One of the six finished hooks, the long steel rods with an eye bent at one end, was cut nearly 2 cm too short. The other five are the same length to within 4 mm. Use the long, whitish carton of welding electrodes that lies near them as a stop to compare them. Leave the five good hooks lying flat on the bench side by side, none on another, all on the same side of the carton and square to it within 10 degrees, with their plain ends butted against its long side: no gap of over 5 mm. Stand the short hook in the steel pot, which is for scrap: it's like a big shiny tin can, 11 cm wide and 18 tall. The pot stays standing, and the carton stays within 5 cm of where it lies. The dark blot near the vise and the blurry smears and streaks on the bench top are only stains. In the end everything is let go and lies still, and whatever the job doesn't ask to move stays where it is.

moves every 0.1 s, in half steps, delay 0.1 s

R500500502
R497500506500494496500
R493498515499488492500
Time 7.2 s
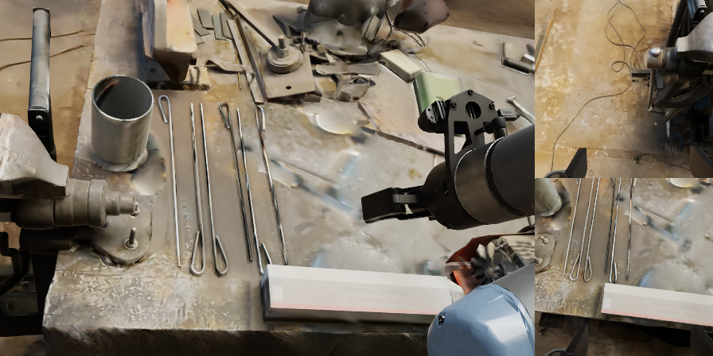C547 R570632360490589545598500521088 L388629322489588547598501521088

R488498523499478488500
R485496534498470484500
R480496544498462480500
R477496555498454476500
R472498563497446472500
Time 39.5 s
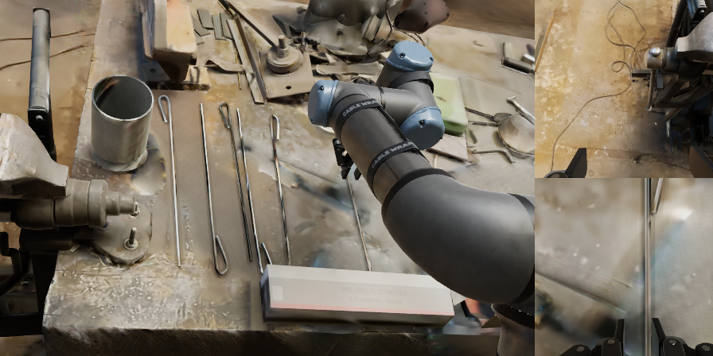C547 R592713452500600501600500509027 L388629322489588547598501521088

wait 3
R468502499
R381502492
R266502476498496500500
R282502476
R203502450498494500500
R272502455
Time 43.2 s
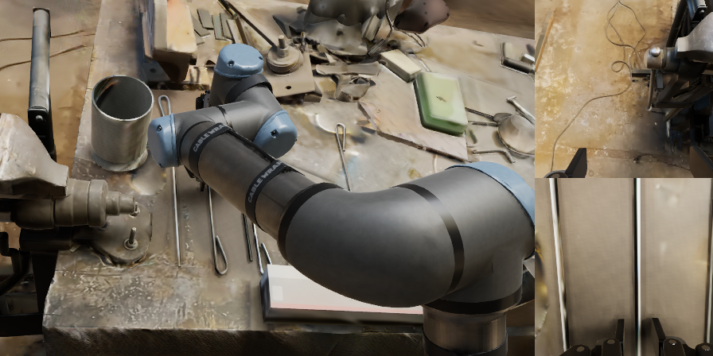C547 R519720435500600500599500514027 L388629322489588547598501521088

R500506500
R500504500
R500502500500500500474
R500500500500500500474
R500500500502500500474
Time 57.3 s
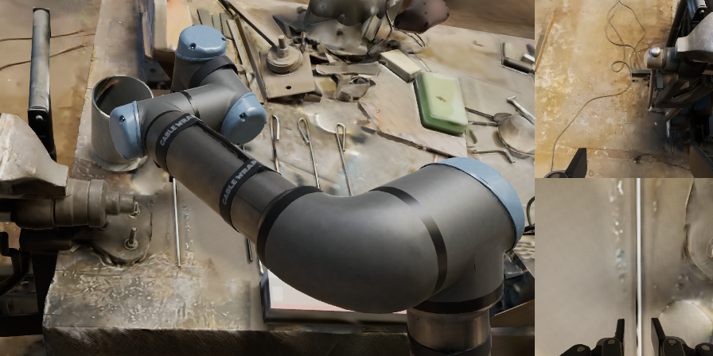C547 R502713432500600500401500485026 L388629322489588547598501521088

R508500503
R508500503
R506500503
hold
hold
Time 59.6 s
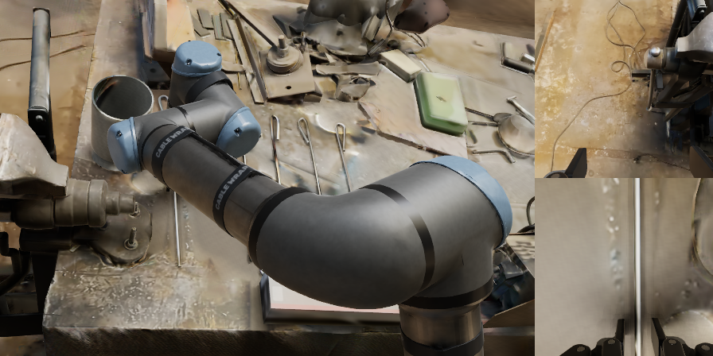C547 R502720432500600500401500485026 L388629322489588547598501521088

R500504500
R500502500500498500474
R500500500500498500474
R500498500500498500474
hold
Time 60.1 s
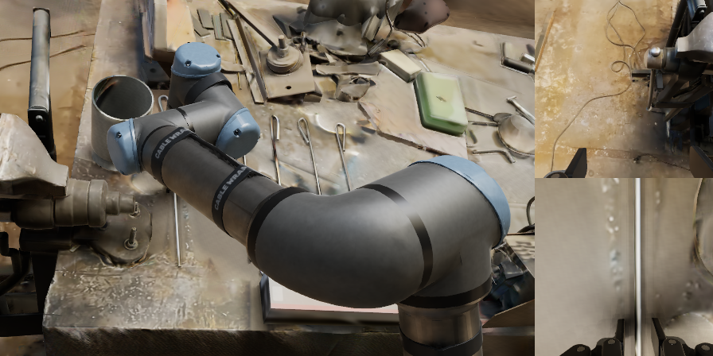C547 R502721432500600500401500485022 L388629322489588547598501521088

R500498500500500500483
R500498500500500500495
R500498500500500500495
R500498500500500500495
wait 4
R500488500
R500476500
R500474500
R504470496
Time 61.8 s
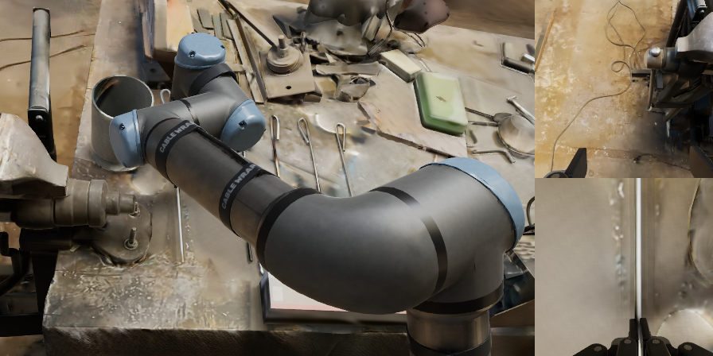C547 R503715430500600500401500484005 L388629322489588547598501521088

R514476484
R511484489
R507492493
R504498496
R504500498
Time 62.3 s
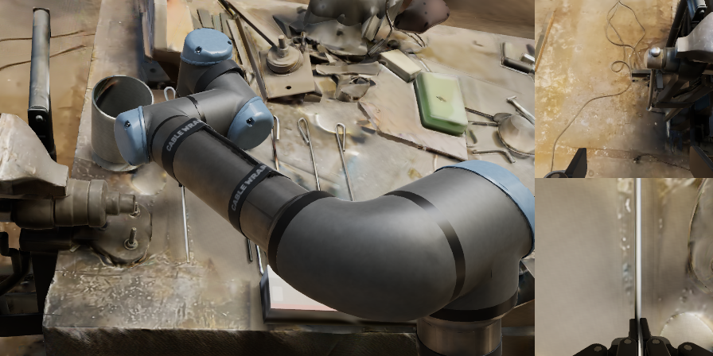C547 R505711428500600500401500484005 L388629322489588547598501521088

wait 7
R533500513500502500495
R625502539500504500495
R744502561500508500495
R727502555500508500495
R801502555500510500495
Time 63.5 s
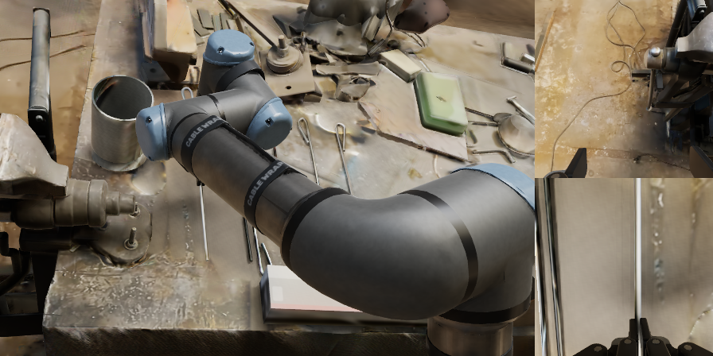C547 R518712432500600500401500486006 L388629322489588547598501521088

R731502534500508500495
R762504525500508500495
R731502514500508500495
R676502506
R617502502
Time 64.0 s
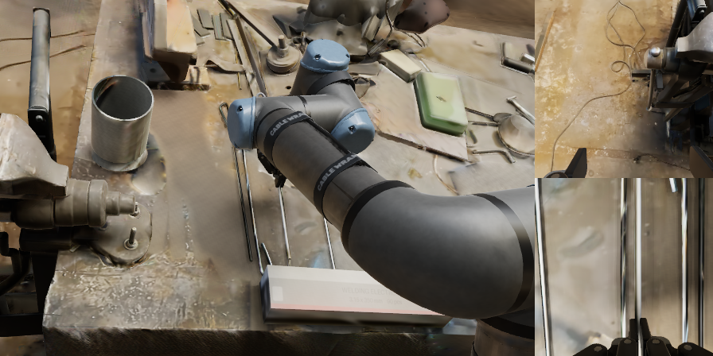C547 R556712438500600500400500490006 L388629322489588547598501521088

R564500499
R530500499
R514500499
R506500499
hold
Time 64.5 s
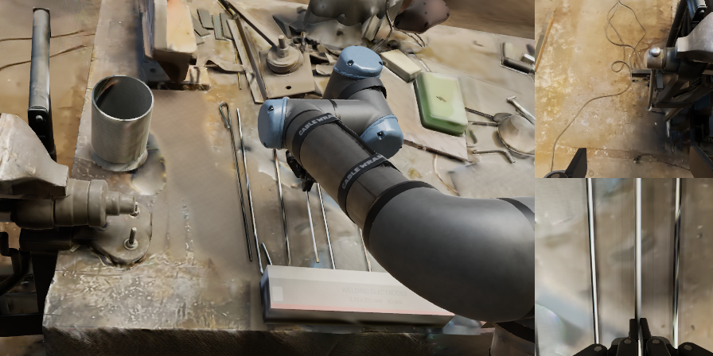C547 R567712438500600500400500492006 L388629322489588547598501521088

hold
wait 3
R502510496
R507520493502500500495
R511528491
R510534485
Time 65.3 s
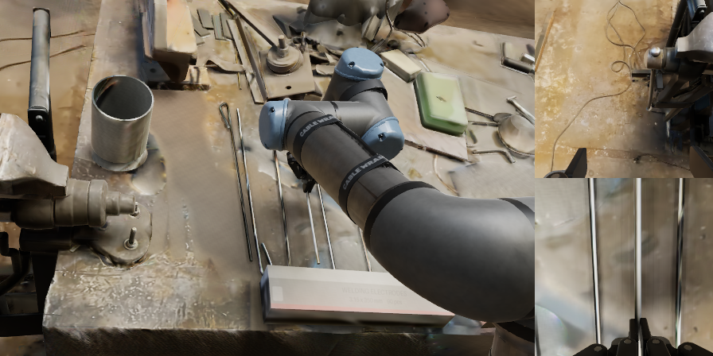C547 R568713437500600500400500492006 L388629322489588547598501521088

R510536481
R508534477
R505532475
R504526477
R504522479
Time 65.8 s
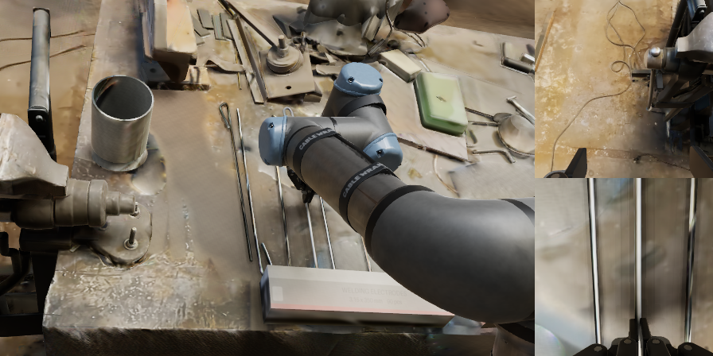C547 R569718434500600500400500492006 L388629322489588547598501521088

R502516484
R503512486
R501508490
R501504492
R501502494
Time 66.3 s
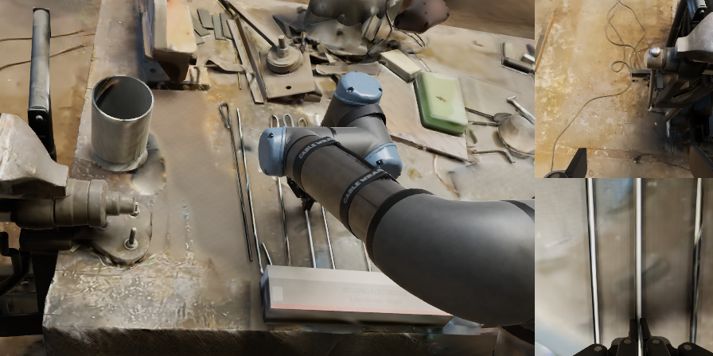C547 R569720432500600500400500492006 L388629322489588547598501521088

hold
R500502498502500500514
R500500500502500500513
R500502500500500500513
R500500500500500500513
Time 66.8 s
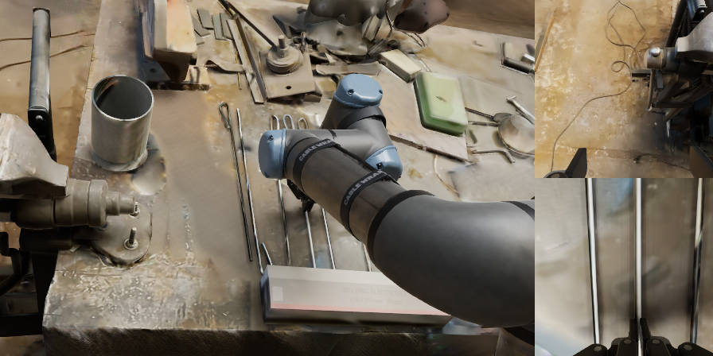C547 R569721431500600501400500492007 L388629322489588547598501521088

R500500500500500500510
hold
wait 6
R500488500
R500476500
R500476500
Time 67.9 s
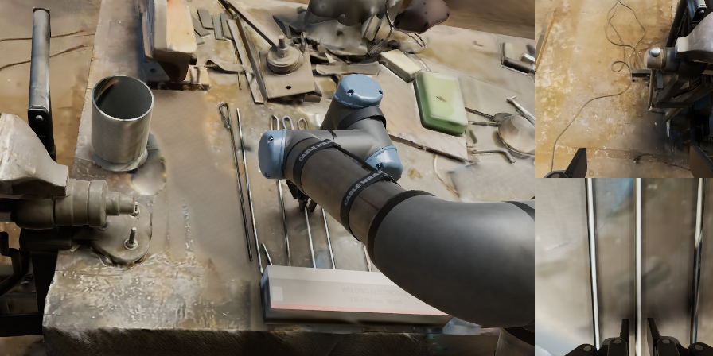C547 R569720431500600501400500492019 L388629322489588547598501521088

R494468503
R488466505
R483462508
R481460510
R485470510
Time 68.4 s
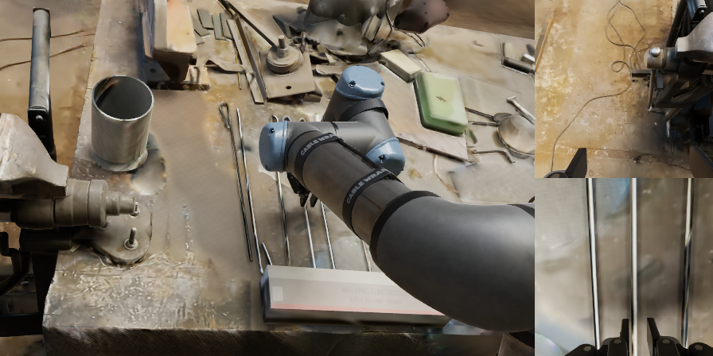C547 R568716432500600501400500492019 L388629322489588547598501521088

R489478507
R492486505
R496492502
R498496502
hold
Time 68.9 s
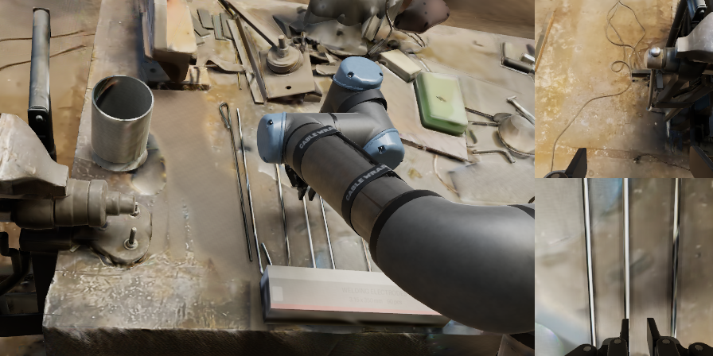C547 R567713433500600501400500492019 L388629322489588547598501521088

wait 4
R468500519500498500500
R394500559498494500500
R318504591498490500500
R297506595496488498500
R335508573498490500500
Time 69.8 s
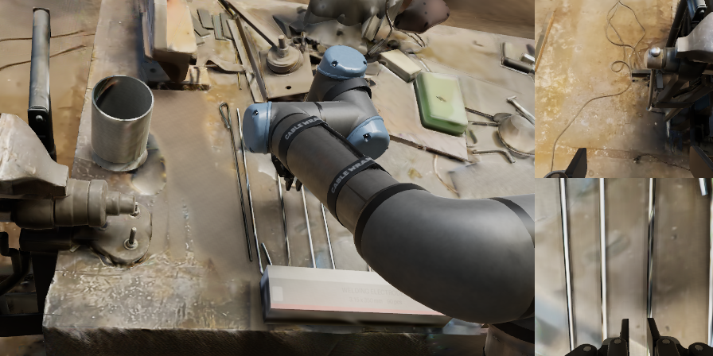C547 R557712439500600501401500490019 L388629322489588547598501521088

R388506546498494500500
R438506522
R469506509
R484504504
R492504501
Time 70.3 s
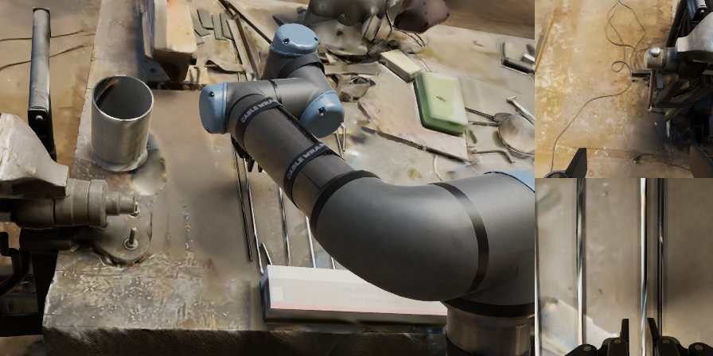C547 R540713446500600500401500487019 L388629322489588547598501521088

R496504500
hold
hold
hold
hold
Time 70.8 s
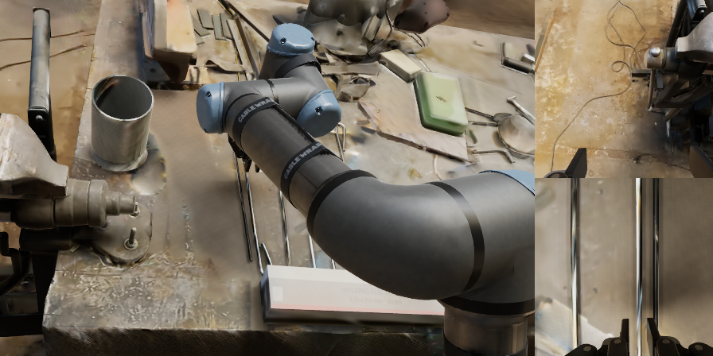C547 R539713446500600500401500487019 L388629322489588547598501521088

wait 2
R502506500
R502512500
R502516500
R500520500
R500520500
R500520500
R500518500
R500516500
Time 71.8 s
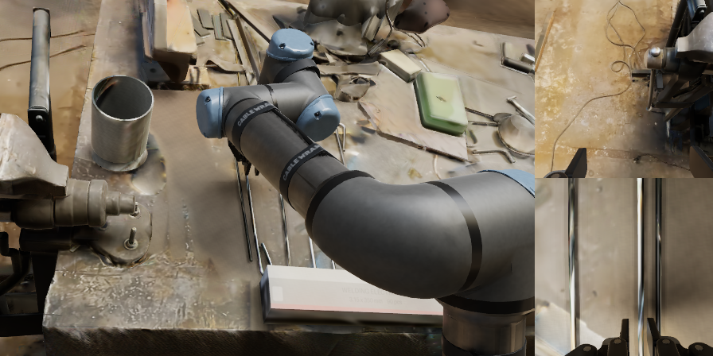C547 R539716446500600500401500487019 L388629322489588547598501521088

R500516500
R500514500
R500514500
R500512500
R500510500
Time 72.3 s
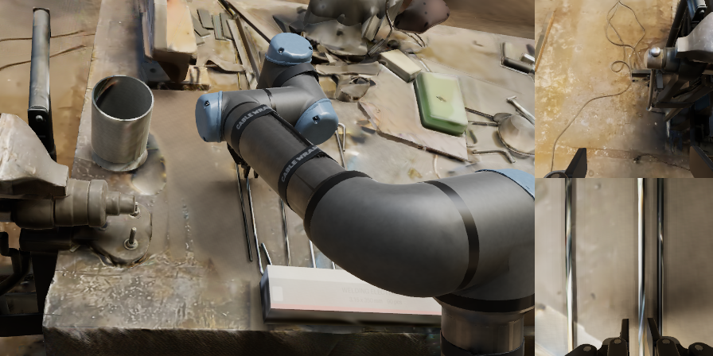C547 R539718446500600500401500487019 L388629322489588547598501521088

R500510500
R500510500
R500508500
R500508500
R500508500
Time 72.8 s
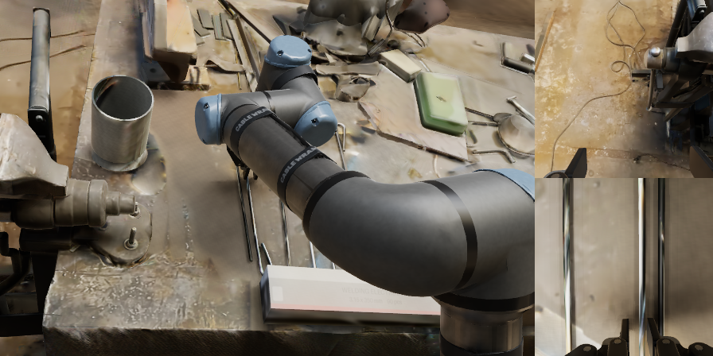C547 R539719446500600500401500487019 L388629322489588547598501521088

R500510500
R500508500
R500508500
R500508500
R500508500
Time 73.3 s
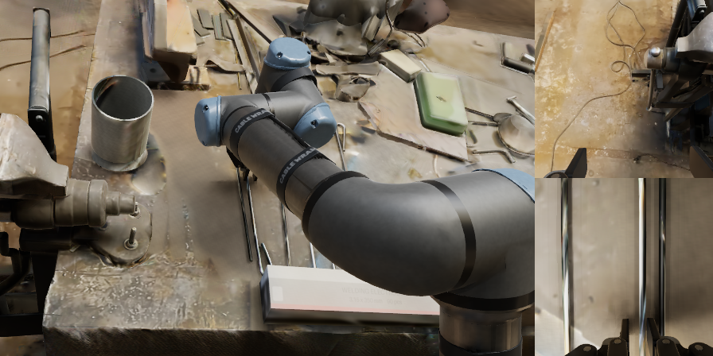C547 R539720446500600500401500487019 L388629322489588547598501521088

R500506500
R500506500
R500504500
hold
hold
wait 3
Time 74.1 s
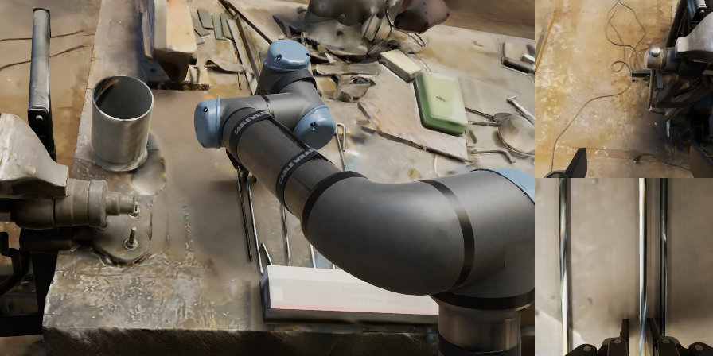C547 R539721446500600500401500487019 L388629322489588547598501521088

R500500500500500500482
R500500500500500500482
R500500500500500500482
hold
R500500500500500500490
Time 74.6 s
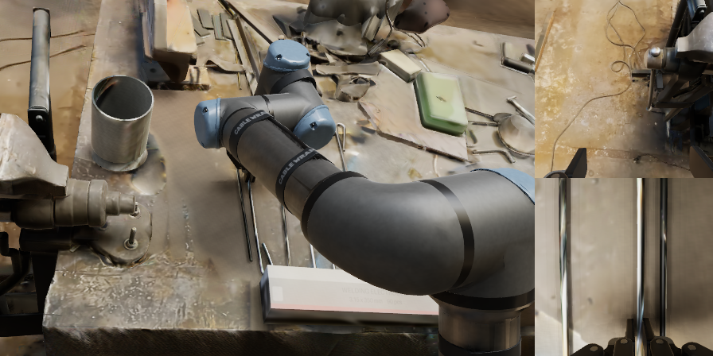C547 R539721446500600500401500487008 L388629322489588547598501521088

R500500500500500500495
R500500500500500500495
R500500500500500500495
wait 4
R500488502
R498476504
R499464506
R499460508
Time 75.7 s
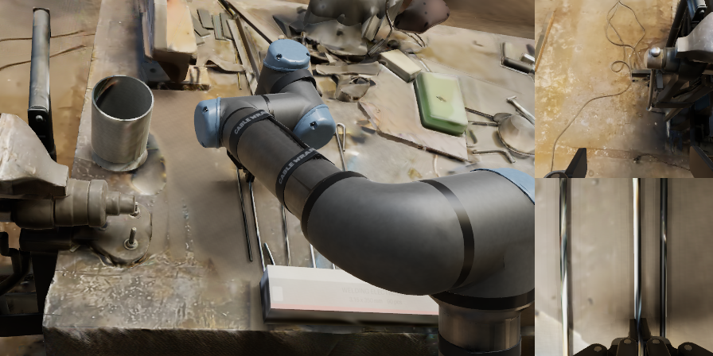C547 R539721446500600500401500487006 L388629322489588547598501521088

R503460510500482500495
R507464509500466500495
R511468511500450500495
R513468511502440500495
R515468510502434500495
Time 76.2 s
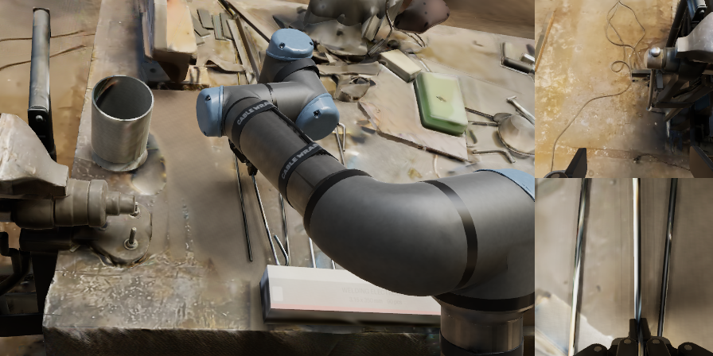C547 R540716447500600499403500475006 L388629322489588547598501521088

R515468510502432500495
R513474509502448500495
R509480507500464500495
R505486506500480500495
R502490504500490500495
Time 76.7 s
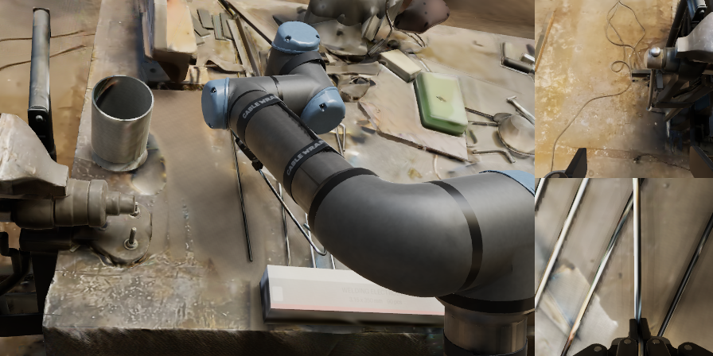C547 R542713448500600500415500448006 L388629322489588547598501521088

R500494504
R500496502
hold
hold
hold
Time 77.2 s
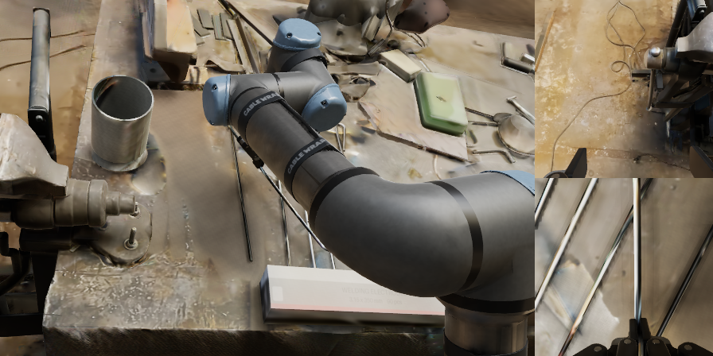C547 R542712449500600500416500445006 L388629322489588547598501521088

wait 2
R502500500500498500495
R504500500500492500495
R508500501500486500495
R512500501500478500495
R516500500500472500495
R520500502500466500495
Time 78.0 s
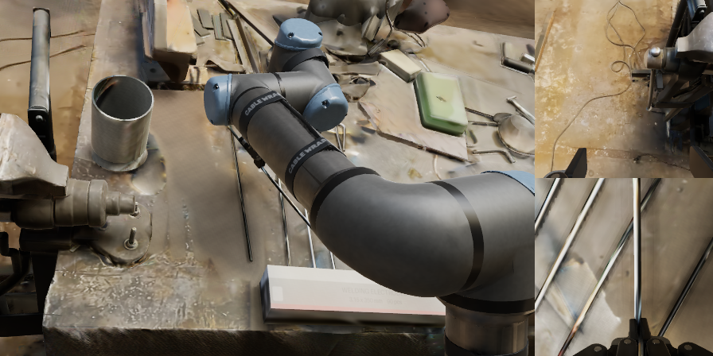C547 R543712449500600500419500441006 L388629322489588547598501521088

R524500502500460500495
R526500501500454500495
R530500501500448500495
R532500503500444500495
R536500502500438500495
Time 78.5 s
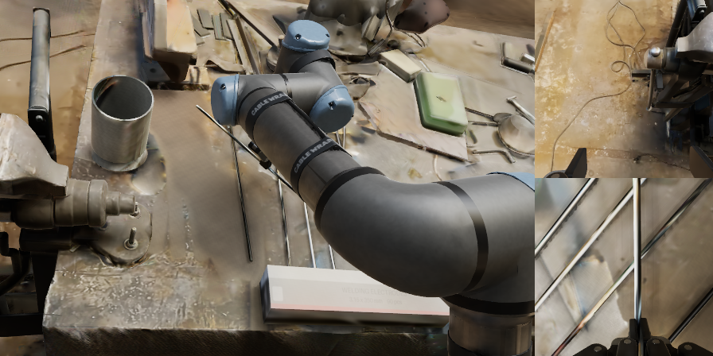C547 R546712449500600499434500425006 L388629322489588547598501521088

R538500502500434500495
R540500502500430500495
R542500502500428500495
R544500501500424500495
R546500501500422500495
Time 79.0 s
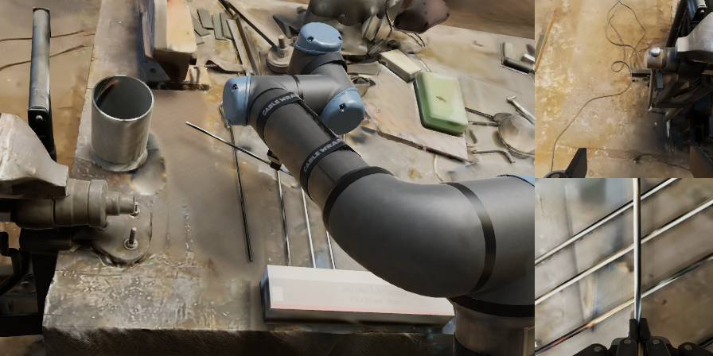C547 R552712450500600499463500407006 L388629322489588547598501521088

R546500501500418500495
R548500501500416500495
R548500499500414500495
R550500499500414500495
R550500499500412502495
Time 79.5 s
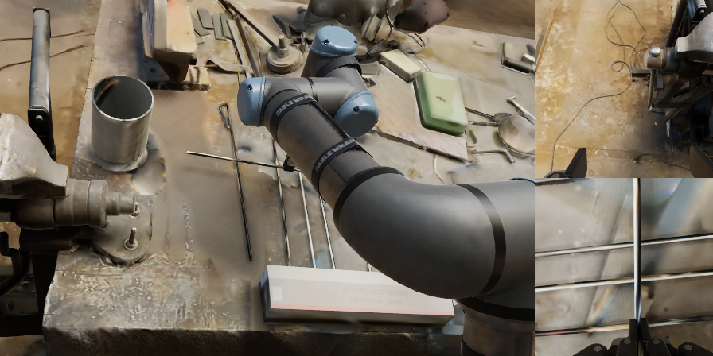C547 R559713450501600499504499400006 L388629322489588547598501521088

R550500499500412502495
R550500499500412502495
R548500499500412500495
R548500497500414500495
R548500497500414500495
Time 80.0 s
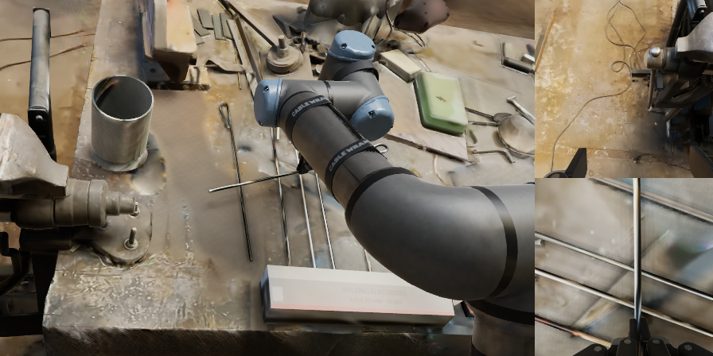C547 R567713450500600500548500412006 L388629322489588547598501521088

R548500497500416500495
R548500497500418500495
R546500495500420500495
R544500495500422500495
R542498496500424500495
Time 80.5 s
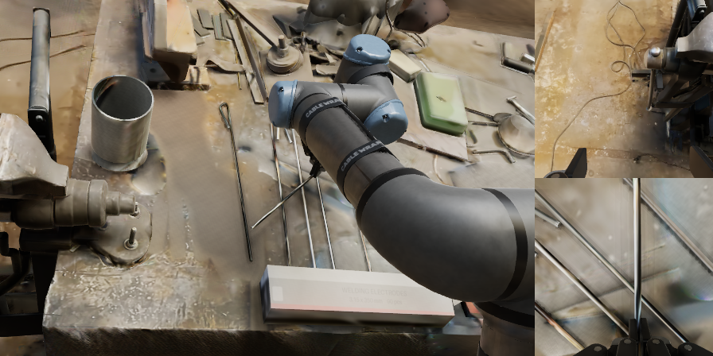C547 R574713449500600499581500441006 L388629322489588547598501521088

R540498496500428500495
R538498496500432500495
R536500496500436500495
R534500495500440500495
R532500495500444500495
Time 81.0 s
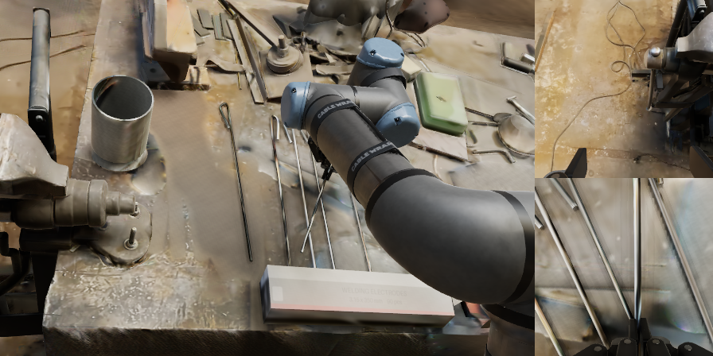C547 R580713449500600499597500474006 L388629322489588547598501521088

R528500495500450500495
R524500496500456500495
R522500498500462500495
R518498498500468500495
R514498499500474500495
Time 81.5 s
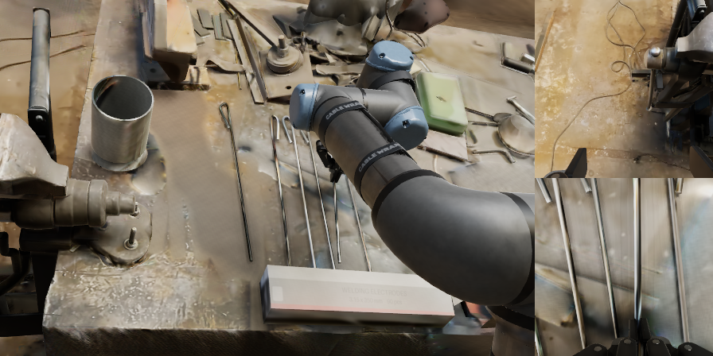C547 R584713448500600499600500499006 L388629322489588547598501521088

R510498499500482500495
R506498497500488500495
R504498498500494500495
hold
hold
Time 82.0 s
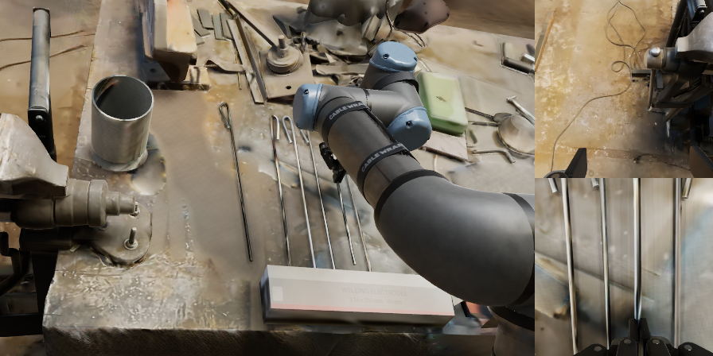C547 R585713448500600499600500508006 L388629322489588547598501521088

hold
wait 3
R506510495502500502495
R511520491
R511520491
R510526485
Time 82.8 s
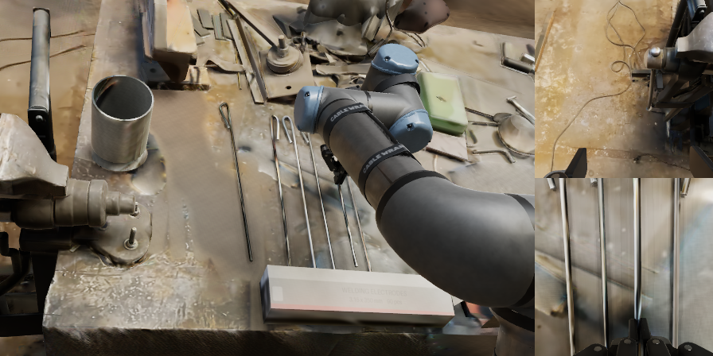C547 R586714448500600500600500508006 L388629322489588547598501521088

R506528481
R504530479
R502530478
R502526480
R502522482
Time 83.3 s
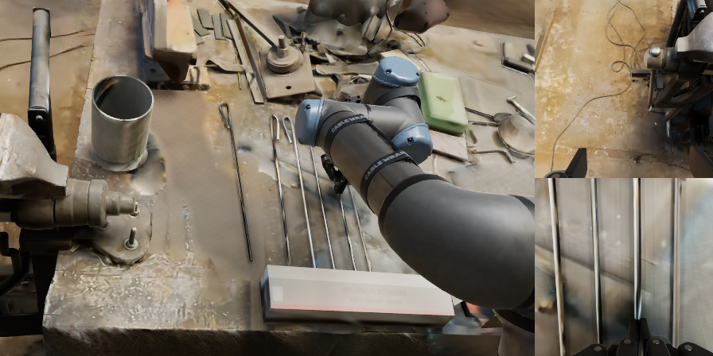C547 R587718445500600500600500509006 L388629322489588547598501521088

R500516484
R501510488
R499506490
R499504492
R500502496
